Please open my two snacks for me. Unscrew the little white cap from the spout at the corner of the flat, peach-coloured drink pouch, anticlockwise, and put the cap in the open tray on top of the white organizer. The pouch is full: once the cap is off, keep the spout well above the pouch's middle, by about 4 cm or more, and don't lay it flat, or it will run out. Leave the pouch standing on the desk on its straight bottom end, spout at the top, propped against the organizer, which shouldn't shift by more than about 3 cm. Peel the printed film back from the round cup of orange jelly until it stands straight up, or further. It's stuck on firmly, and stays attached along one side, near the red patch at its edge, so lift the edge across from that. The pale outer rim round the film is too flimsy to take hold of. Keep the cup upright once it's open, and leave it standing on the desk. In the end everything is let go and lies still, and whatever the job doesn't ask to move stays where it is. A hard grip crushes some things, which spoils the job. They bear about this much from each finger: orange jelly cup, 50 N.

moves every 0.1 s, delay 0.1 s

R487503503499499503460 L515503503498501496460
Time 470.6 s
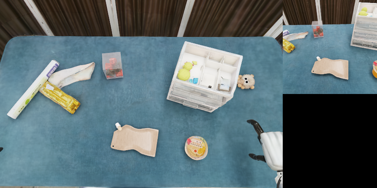C568 R596668274458584534492459591103e614592197 L392657280538577550505444583103e378592200

R474507506497498505460 L529505505496502492460
R466508507496498507467 L535506507494502490482
R479505505498499505484 L521504504496501494500
R479505505498499504495 L521503504497502494500
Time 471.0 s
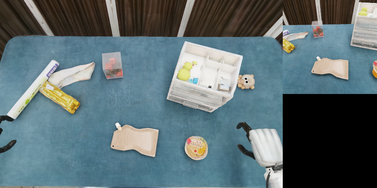C568 R587670276452582530492461592049e613593200 L402659282547576545501449586061e378592203

R473507506497499505500 L529505506496502492500
R466508507496498507500 L536506507495502490500
R479505504497498505500 L523503505496501493500
R479505505498498505500 L522503505496501493500
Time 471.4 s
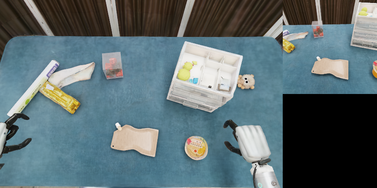C568 R577673279446580526493465593045e612596203 L413661283556573539498454589061e379593206

R473507506497499505500 L529505506495502492500
R466508507497498507500 L536506507495503490500
R478505505498498505500 L523504505497501494500
R479505505498499504500 L523505504497501494500
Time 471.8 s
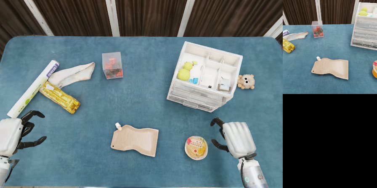C568 R566676281439576522493468594045e611600207 L424662285565569533496460592060e380595210

R474507506497499505500 L529508506496501491500
R465508506496497507500 L536510507495502490500
R478505504497498505500 L523506504496502493500
R479505505498499505500 L522508504497502493500
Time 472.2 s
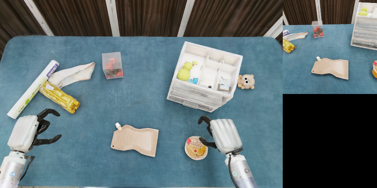C568 R556678283434573517493471595045e608604211 L436666287573563528493467594060e382600213

R474507506497499506500 L527512506496501492500
R466508507496498506500 L534515506495502491500
R479505505498499504500 L521509504497501495500
R478505504498499505500 L521510504497501494500
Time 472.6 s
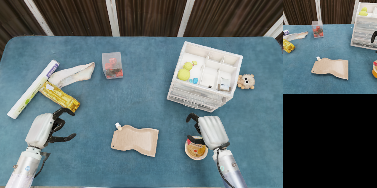C568 R546681286428568514494474596045e605608215 L446670289579557522492473596060e385606217

R473507506497498505500 L527513506496502492500
R468507506497497506500 L531515505495503492500
R479505504498499504500 L521510504497501494500
R483505503498499503500 L517508503498501495500
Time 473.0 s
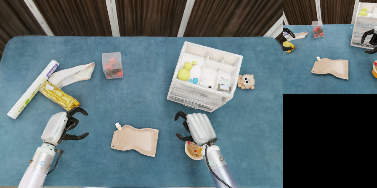C568 R536683288423564510493477597045e602612219 L456675290585550517492479597060e389611221

R484504504498499504500 L516508504497501495500
R484504504498499503500 L516507503497501496500
R487504503498499502500 L513506503498501497500
R489502502 L510505502499500497500
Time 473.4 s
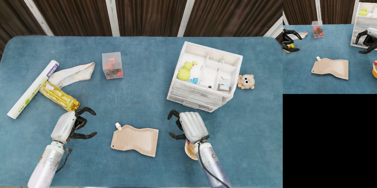C568 R530685290421561507493479598045e599615221 L462679291588545515492483598060e392615223

R492502502499500502500 L508504502499500498500
R492502502 L507503502499500498500
R493502502499499502500 L507502502499500498500
R493501501 L507503502499501498500
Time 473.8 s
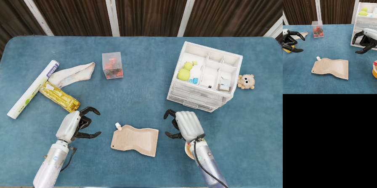C568 R527686290419559506493481598045e597616222 L465680292589543514492485599060e394617224

R494501502 L507503502
R494501501 L505502501500500499500
R498500501 L503500500
hold
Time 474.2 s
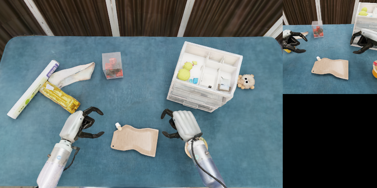C568 R525686291419558505492481598045e596617223 L468681292590541513493486599060e395618224

hold
hold
L508504498499503507540
L516510494498505514540
L522509492498506515526
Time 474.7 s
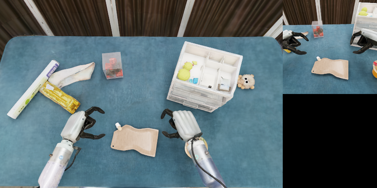C568 R525686291419558505492481598045e596617223 L469683291587549510496486599082e396618226

L522510492498506515512
L522510492498506516507
L523511492498506516500
L523510492498505515500
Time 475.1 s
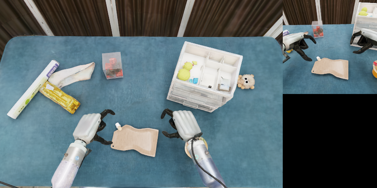C568 R525686291419558505492481598045e596617223 L478688288572570501509489599097e403618233

L523510492498505515500
L523510492497506515500
L523511491497506516500
L523511491498506516500
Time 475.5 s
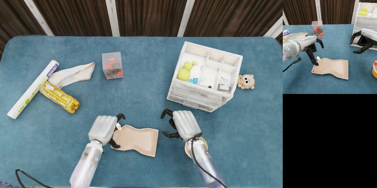C568 R525686291419558505492481598045e596617223 L486693285552585494520495598097e414620241

L523512492498505515500
L514507495499503509500
L511508496499502504500
L507511499500501504500
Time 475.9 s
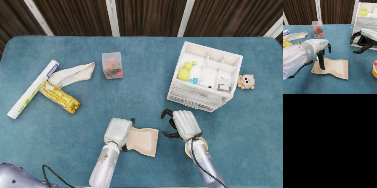C568 R525686291419558505492481598045e596617223 L493697282536593490527500596097e427622245

L510511497499501503500
L508509498499501502500e515499504
L506507499500501502500e513497505
L505506498500502503500
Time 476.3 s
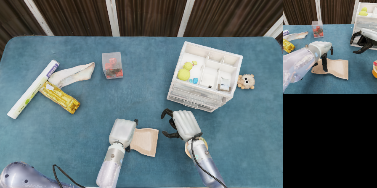C568 R525686291419558505492481598045e596617223 L496701282533594489527502596097e432623246

L505506498
L505506499499501502500
L505506498
L504503498
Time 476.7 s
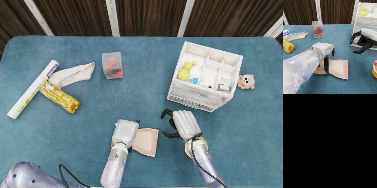C568 R525686291419558505492481598045e596617223 L498703281529595488529503596097e436623246

L502502499e506497503
Le505497503
hold
L498500501
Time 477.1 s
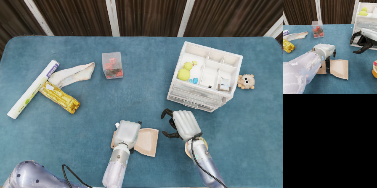C568 R525686291419558505492481598045e596617223 L499704280530595487529504596097e438623247

L498500501
hold
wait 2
L500503500
L500506501
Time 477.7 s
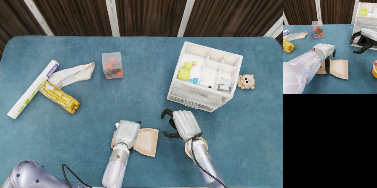C568 R525686291419558505492481598045e596617223 L499704281529595488529503596097e438623247

L501506499
L502506498
L502507499e508499501
L502506499e508498502
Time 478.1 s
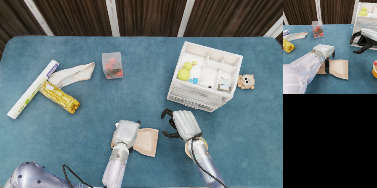C568 R525686291419558505492481598045e596617223 L498706282529595488528503596098e438624246

L502506499
L502507499
L502506498
L502505498
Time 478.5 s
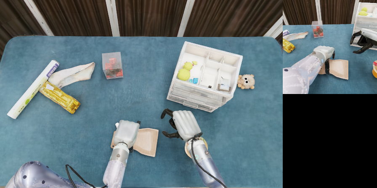C568 R525686291419558505492481598045e596617223 L498709282529595488529503596098e440623246

L502504498e507499501
L502504498e508498502
L501504499
L501504499
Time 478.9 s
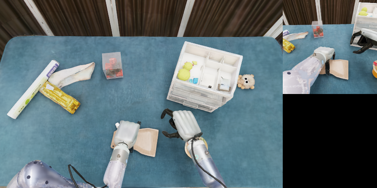C568 R525686291419558505492481598045e596617223 L498710282529595488529503596098e441623247

L502504498
L502504498
L502504498
L502504498
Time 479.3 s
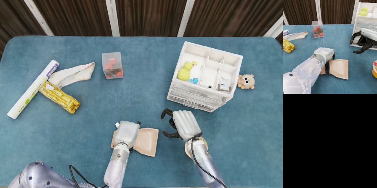C568 R525686291419558505492481598045e596617223 L498711282529595488529503596098e442623246

L501504498e507498501
L500500500
L500500500500500500500
hold
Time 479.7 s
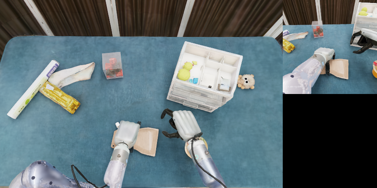C568 R525686291419558505492481598045e596617223 L499712282530595489529503596098e443623247

hold
L501500499
L501499499
hold
hold
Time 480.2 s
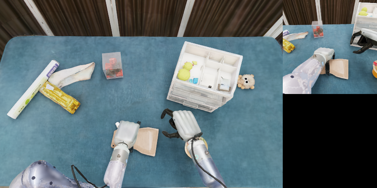C568 R525686291419558505492481598045e596617223 L498712282530595489528502596098e443623247

hold
hold
L500499500500500500460
L500499500500500500460
L500500500500500500460
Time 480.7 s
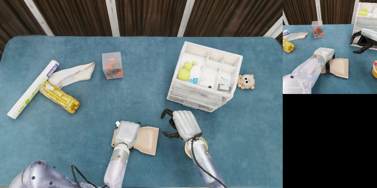C568 R525686291419558505492481598045e596617223 L499711282530595489528502596088e443623247

L500500500500500500460
L500500500500500500460
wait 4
L500498498500508500490
L500496496500515500490
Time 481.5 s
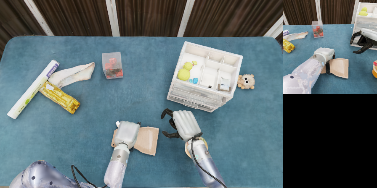C568 R525686291419558505492481598045e596617223 L499711282530595488530502595088e443622247

L499497497500518500490
L500498497501519500490
L500499496501519501490
L501499495500519501490
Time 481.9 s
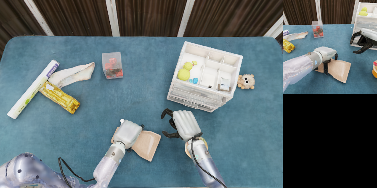C568 R525686291419558505492481598045e596617223 L499710280526595481553502585087e437616251

L501499496500519500490
L501499496501519500490
L499499497501519501490
L499500496501519501490
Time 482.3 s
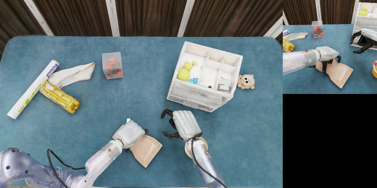C568 R525686291419558505492481598045e596617223 L500710277521594474574503568087e433610254

L499500497502519501490
L500500496501520501490
L499501496501520501490
L499502497502520501490
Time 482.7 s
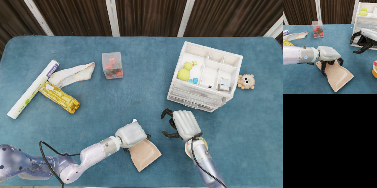C568 R525686291419558505492481598045e596617223 L500710276514594469589502546087e431607255

L500503496502520501490
L501504495503521501490
L502502495502513500490
L502501497502505500490
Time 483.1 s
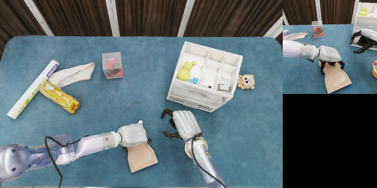C568 R525686291419558505492481598045e596617223 L499711275505594468597502523087e435606256

L501500499
hold
hold
R500500500500500501482 L501500499500501500521
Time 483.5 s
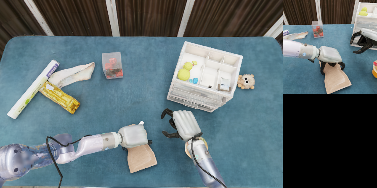C568 R525686291419558505492481598045e596617223 L500711274504595469598502521087e435606255

R500500500500500501482 L501500500500500500521
R500501499500500500494 L501500500500500500517
L500500500499500500506
hold
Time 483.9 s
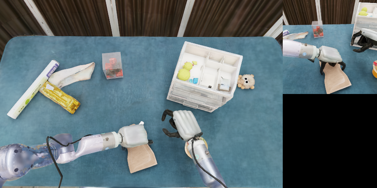C568 R525686291418558505492481598026e596617223 L500711274505595468598502521097e435606256

hold
hold
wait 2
L499485500499499499500
L498470499498498499500
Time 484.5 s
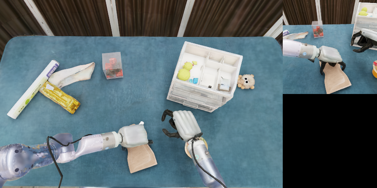C568 R525686291418557505493481598026e596617223 L500710273504594468598502520097e435605256

L498463504498496499500
L496473503495491496500
L493483502491487494500
L490490499489486493500
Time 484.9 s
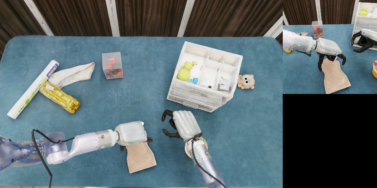C568 R525686291418557505493481598026e596617223 L499699273511592462596500528097e431596258

L491492501489486493500
L491494500489486493500
L491493500489486493500
L491493499489485493500
